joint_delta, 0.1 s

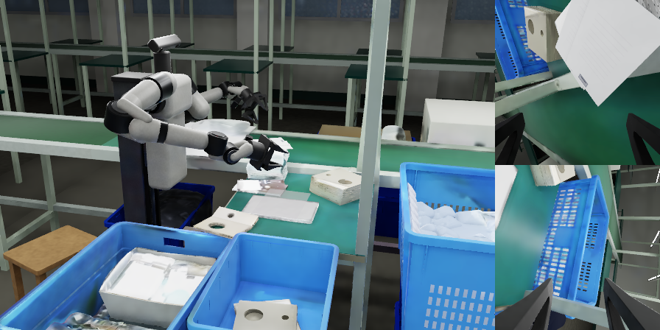R joints -32 81 -39 -125 -19 -15 -8, 483 -134 261, 62 69 -38, 32 22 92, 43. L joints 60 47 92 -111 24 -62 -80, 206 452 235, 70 -31 -64, -59 26 -77, 88. Camera 934 -1643 812, -33 88 -34, 94 35 0

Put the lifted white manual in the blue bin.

R500500500500500500500501 L439425402549434392589458
